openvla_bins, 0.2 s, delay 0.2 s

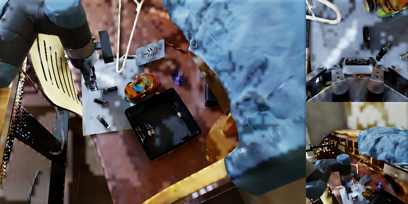R -190 -69 769, -1 46 89, 23 87 -44, 45. Camera 704, 0 -46 -89

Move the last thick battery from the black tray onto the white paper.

128 131 134 128 128 127 14
